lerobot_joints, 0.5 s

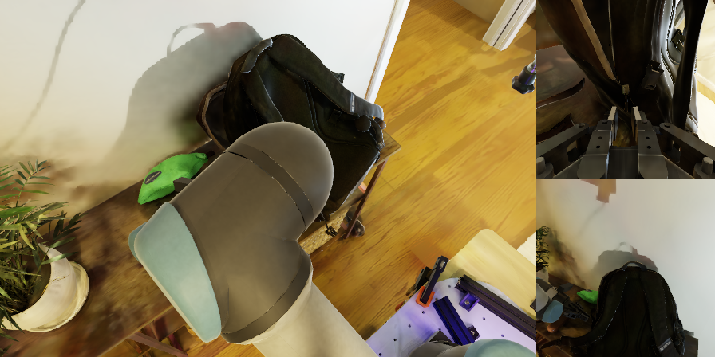R joints -169 -34 106 -159 -154 63, 577 17 401, 14 -89 -43, -82 -35 46, 17. Camera 191 240 1226, 38 -31 -87, -63 -78 0
{"j1.pos": -169.5, "j2.pos": -34.4, "j3.pos": 105.7, "j4.pos": -158.6, "j5.pos": -154.5, "j6.pos": 62.5, "grip.pos": 20}

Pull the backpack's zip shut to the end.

{"j1.pos": -170.9, "j2.pos": -33.1, "j3.pos": 105.6, "j4.pos": -162.2, "j5.pos": -154.6, "j6.pos": 59.8, "grip.pos": 20}
